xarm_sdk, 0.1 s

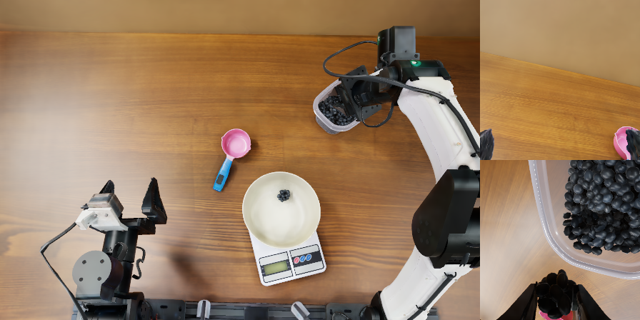R 476 -178 138, 34 37 -87, -74 -47 -49, 20. L 245 248 188, 100 -1 -10, 1 -97 23, 88. Camera 71 33 827, 34 1 -94, 2 -100 0
right.set_servo_cartesian([475.8, -177.7, 137.7, -150.7, 6.4, -54.2])
right.set_gripper_position(196)
left.set_servo_cartesian([245.2, 248.4, 188.2, 112.3, -75.3, 67.6])
left.set_gripper_position(850)

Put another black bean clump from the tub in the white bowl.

right.set_servo_cartesian([398.1, -143.8, 138.2, -157.6, 0.7, -38.9])
right.set_gripper_position(171)
left.set_servo_cartesian([245.2, 248.4, 188.4, 112.1, -75.4, 67.8])
